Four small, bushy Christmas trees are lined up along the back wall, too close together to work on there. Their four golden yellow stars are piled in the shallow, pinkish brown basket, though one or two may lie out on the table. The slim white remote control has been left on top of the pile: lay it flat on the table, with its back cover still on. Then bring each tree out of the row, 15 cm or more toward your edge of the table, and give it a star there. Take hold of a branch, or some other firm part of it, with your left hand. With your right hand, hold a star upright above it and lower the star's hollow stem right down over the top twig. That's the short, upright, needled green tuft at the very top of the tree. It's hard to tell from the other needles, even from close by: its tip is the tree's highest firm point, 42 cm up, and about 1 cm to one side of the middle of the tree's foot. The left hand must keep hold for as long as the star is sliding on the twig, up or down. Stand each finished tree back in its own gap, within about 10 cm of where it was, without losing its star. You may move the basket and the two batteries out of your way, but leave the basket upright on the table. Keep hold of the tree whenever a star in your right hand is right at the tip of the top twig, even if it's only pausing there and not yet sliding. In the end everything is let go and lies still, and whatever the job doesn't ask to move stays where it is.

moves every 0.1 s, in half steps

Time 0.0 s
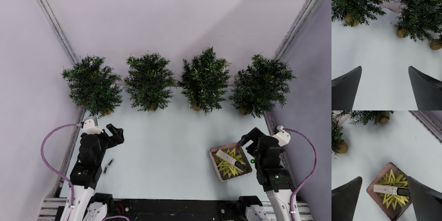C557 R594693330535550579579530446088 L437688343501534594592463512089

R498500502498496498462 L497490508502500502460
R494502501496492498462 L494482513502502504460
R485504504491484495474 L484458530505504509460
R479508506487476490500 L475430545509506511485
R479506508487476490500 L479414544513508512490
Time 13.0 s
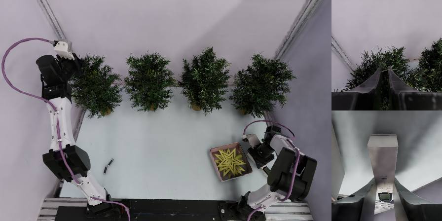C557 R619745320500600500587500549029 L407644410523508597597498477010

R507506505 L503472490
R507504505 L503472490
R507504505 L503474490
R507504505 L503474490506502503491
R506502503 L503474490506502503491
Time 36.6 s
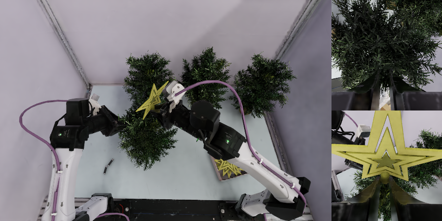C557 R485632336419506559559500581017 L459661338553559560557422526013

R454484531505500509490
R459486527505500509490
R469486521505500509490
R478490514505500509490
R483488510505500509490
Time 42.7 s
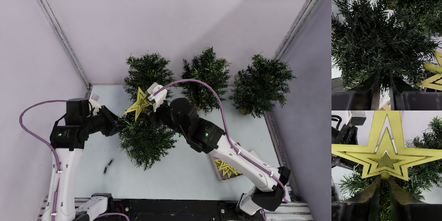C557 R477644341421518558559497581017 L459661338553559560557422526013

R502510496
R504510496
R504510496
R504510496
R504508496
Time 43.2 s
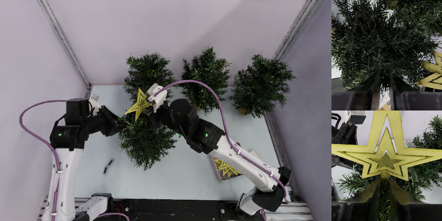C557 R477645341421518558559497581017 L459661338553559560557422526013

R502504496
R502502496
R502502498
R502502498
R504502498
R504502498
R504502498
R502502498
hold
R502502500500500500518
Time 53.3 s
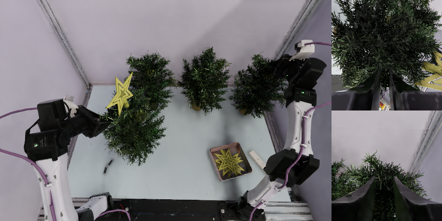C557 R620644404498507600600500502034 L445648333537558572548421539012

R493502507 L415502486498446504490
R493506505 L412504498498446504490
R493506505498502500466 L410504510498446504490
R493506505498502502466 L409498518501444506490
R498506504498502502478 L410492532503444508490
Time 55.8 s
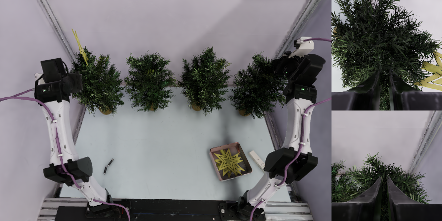C557 R619643406500510599600501500010 L406651386475561575506423564012

R499478494506500497491 L484476514513492510490
R499478494506500497491 L487484507513492510490
R498480496506500497491 L488490503513492510490
R498480496506500497491 L490476499515492510490
R498480496506500497491 L493452493521492510490
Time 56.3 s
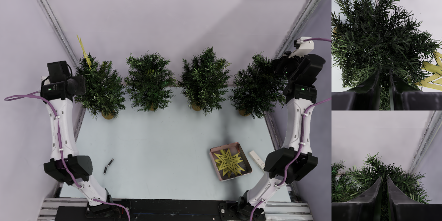C557 R619643406500510599600501500010 L406660389476565572505427568012

R498480496506500497491 L493444489521494510490
R498480496506500497491 L495448489519494510490
R498482496506500499491 L497454492517494510490
R498482496 L497458492515496508490
R498486496 L499464492515496508490
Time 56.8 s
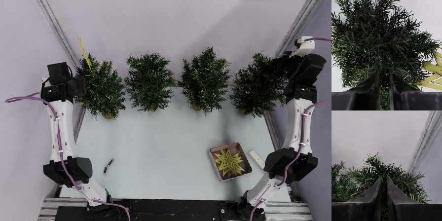C557 R619641406500508600600501500010 L406661388476565573506426567012

R500492498 L499468494513496508490
L499468494513496508490
R502508502 L498466496511496507490
R502510502 L498466498511496507490
R502510502 L498466498511496507490
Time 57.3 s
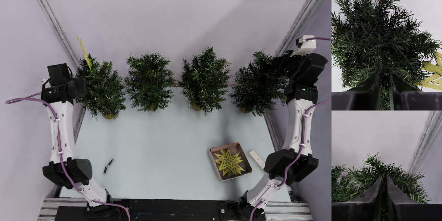C557 R619640405500506600600500500010 L407661388477564573506426567012

R502510502 L498466498511496507490
R502510502 L494466497511494507490
R502510502 L492466497511494507490
R502510502 L492466497511494507490
R502510502 L494468497511494507490
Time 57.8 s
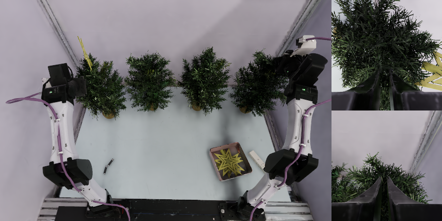C557 R619640405500506600600500500010 L407660388476563574506425566012

R502508502 L494470497509496505490
R502510502 L494478497508498503490
R502508502 L496490500
R502508502
R502508502 L498504502
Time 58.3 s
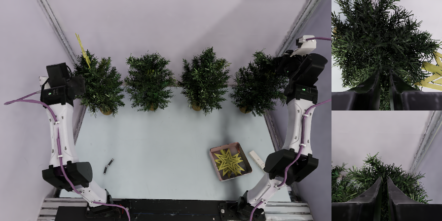C557 R619640405500506600600500500010 L407656387474559576507422563012

R502508502 L498506502
R502508502 L498504502
R502508502 L498504502
R502508502 L500504502
R502508502 L500504502
R500508502 L500504502
R500508502 L500504502
R500506502 L500504502
R500506502 L502504502
R500506502 L500504502
R502506502 L500504502
R502504502 L500504502
R502504502 L500504502
R500504502
R500504502
R500504502
R502504502
R500504502
hold
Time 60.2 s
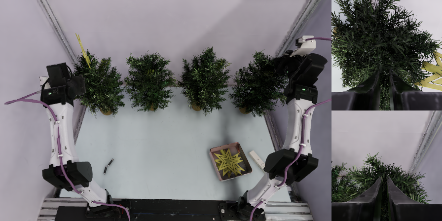C557 R619640405500507600600501500010 L407657387474560576507423563012

hold
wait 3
R500492500 L502506498
R500482500 L500516500500500498490
R499466492502500498491 L500532498496500496490
R496444483 L500546496495500493490
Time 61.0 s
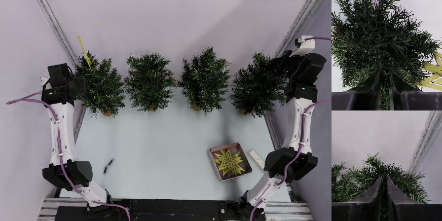C557 R619641406500509600600502500010 L407660388475561575507424565012

R490422463506496497491 L501552490491500495490
R486410448509496495491 L500546484489500495490
R480418429506492497491 L502550482484500496490
R476430413504492496491 L502558482480500496490
R470430392502490498491 L502556478480500496526
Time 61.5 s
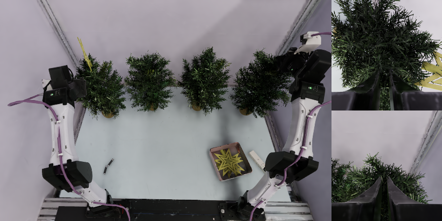C557 R617634400497510599600502503010 L407661388476562575506424565013

R462420377506490497491 L505554476480500496526
R459422385509490495491 L505552476480500496523
R456436390507488495491 L506544462480500496500
R457450398504488496491 L510534451480500498500
R461466405500490498491 L513528441480500498500
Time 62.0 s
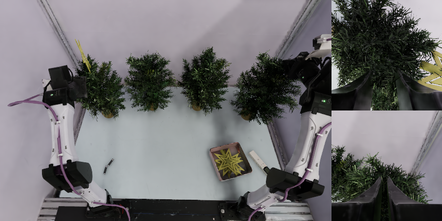C557 R611623382492506599600501508010 L407660387476561576506423563037

R454470406498490500491 L516520427478500499500
R448466406498490498491 L519518418475504503500
R448464410500490498491 L522524416473506505500
R440472409500488498491 L522526416472510513500
R434482412500488498491 L521526418471516521500
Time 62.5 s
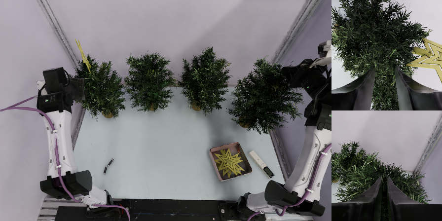C557 R603618368487506599599502513010 L409653379476558578509422562037

R434490422498490498491 L521532424471520523500
R428494429498490498491 L522536428469524529500
R419496436498488498491 L524540430468526533500
R424500443498490498491 L524542434468526533500
R426502447498494498491 L522534434472528535500
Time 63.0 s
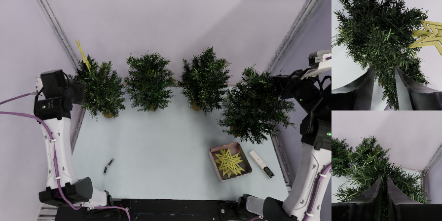C557 R588616356477506597597502523010 L413649372478556580529426560037

R427500453498498498491 L515528435476526537500
R430500460500500498491 L515526439478526538500
R430500464500500498491 L515528443478524536500
R433502468500502498491 L514530447478522534500
R437500473 L511534453478520532500
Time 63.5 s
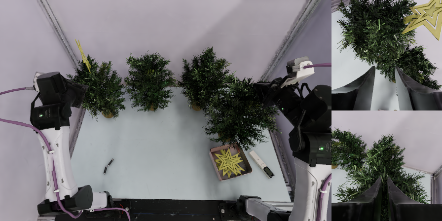C557 R570616349468506595595500532010 L416643365479550584550431553037

R434500476500506498491 L509536461479516528500
R438500479500508498491 L506536466481512522500
R442500481500508498491 L503536472482508518500
R443498485500508500491 L501542478482504514500
R443498489500510500491 L500546482481502510500
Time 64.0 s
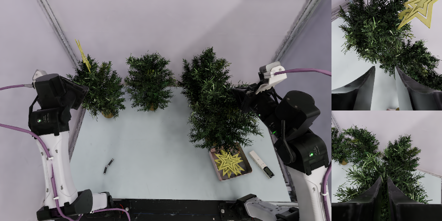C557 R552617344462507592592498539010 L418640362480546586559435548037

R442498493500510500491 L500548486481502508500
R436498501500508500491 L497552488479500508500
R435492503502508500491 L497552488479500508500
R439482503506508503491 L497552488479500506500
R439480501509508505491 L499548488479500504500
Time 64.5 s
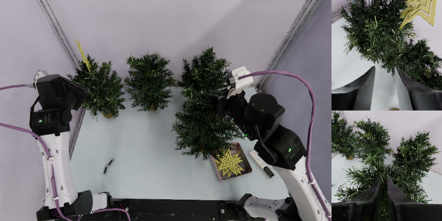C557 R534622342458514590590496543010 L417642362479548585561438550037

R441480501511506507491 L499538488484500502500
R445482502511506509491 L499526488488500501500
R441496505509506507491 L501518492492500501500
R432514510507504507491 L501508494
R450514510506506505491
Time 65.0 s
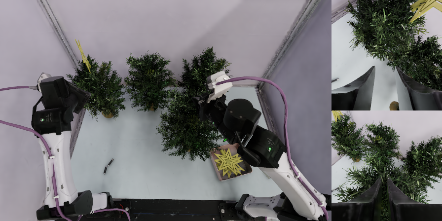C557 R520624341454511588589496546010 L417647360478553582562443554037

R458516511506506505491
R465510510507506507491 L500496500
R471518507507506507491 L500496500
R473530505507504507491 L500496502
R487538505507506507491 L500496502
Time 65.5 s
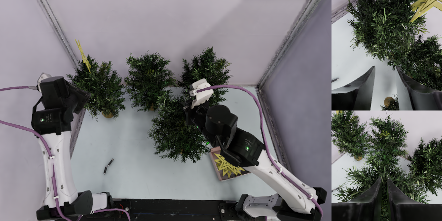C557 R511634343454513588588495547010 L417647360478554582562443554037

R502534502507506507491
R515512496509506511491
R519486492513506514491
R519474492514506516491
R515478494513506514491
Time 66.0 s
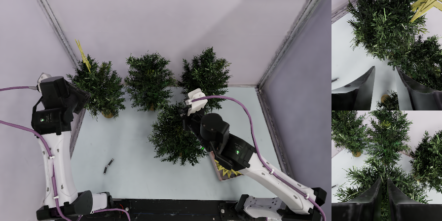C557 R511643343454512588588495547010 L417647360478554582562443554037

R513486495509506511491
R513490495507506509491
R510496497505504507491
R508500497506504505491
R506502497505504507491
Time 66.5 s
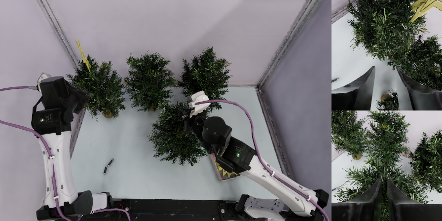C557 R512644343455508589589496546010 L417647360478554582562443554037

R507504495505502507491
R507504495504502504491
R504504496
R502504498
R500504498
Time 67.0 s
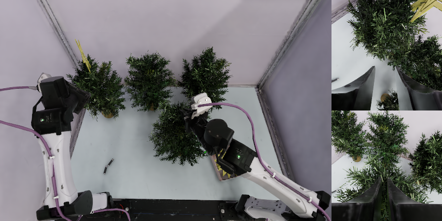C557 R513643342455505589589497545010 L417647360478554582562443554037

R500504498
R500504498
R500504498
R500504498
R500504498
R500504498
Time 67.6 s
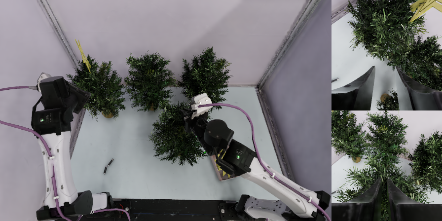C557 R513643342456505590590497544010 L417646360478553582562442554037

R500504498
R500504498
R500504498
R498522498495500493526 L512504497500502496500
R498540500491500489526 L523506493499506494500
R500536498491500489523 L550512484497512488500
R504528496491502489500 L576518472494518481500
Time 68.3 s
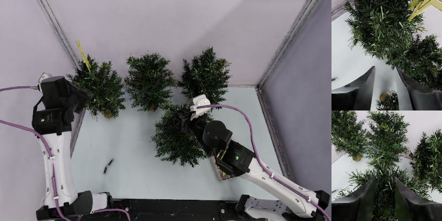C557 R512645342455506589589497545034 L420646360481553583562441552037

R506518497493502489500 L582520467492520479500
R512508487493500489500 L585528457491522477500
R520498480493502489500 L588536454487522476500
R527486475493502491500 L596542451483526474500
R527480477495504493500 L579538459484522478500
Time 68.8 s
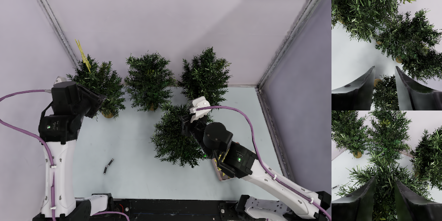C557 R513645339454509588589497546034 L436646355499554584561433543037

R543478475493506493500 L577536457484520478500
R559486473487508490500 L580536453483522476500
R572492468483508488500 L593536446481526474500
R563496473485508488500 L574532454482522478500
R573516476480510486500 L572532452482520480500
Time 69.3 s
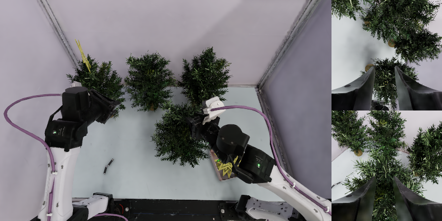C557 R521640333455511588589499546034 L450647349517555582558427537037

R585536479474512483500 L574532450482522480500
R597548479468514480500 L585534443480526478500
R585542481472510483500 L570530450482522480500
R579546477470508484500 L566526449482520480500
R576556472468508484500 L568524447482522480500
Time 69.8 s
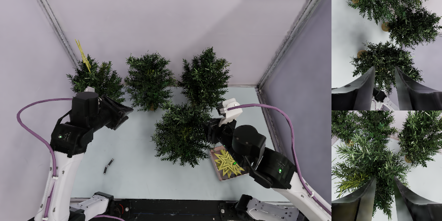C557 R535644330462524589592500539034 L463649342534556576554423533037

R582568471462508484500 L579524439482526478500
R567558473468506484500 L564522451484522482500
R563566473465506486495 L564518451484522480500
R558576472463506486495 L568512451484522478500
R564588471458508483500 L581514443482528478500
